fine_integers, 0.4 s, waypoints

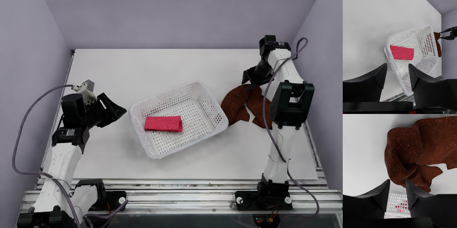R 480 -304 84, 15 0 -99, -92 -36 -14, 34. L 279 231 194, 76 -40 -50, 0 -78 62, 44. Camera -166 32 953, 50 0 -87, 0 -100 0
48012,-30379,8381,-25123,17304,-1803,3424,27899,23050,19372,22736,3626,10565,4450

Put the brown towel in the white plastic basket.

48119,-30579,6033,-25335,17138,-1411,3490,27931,24869,22660,22277,0,12007,4548
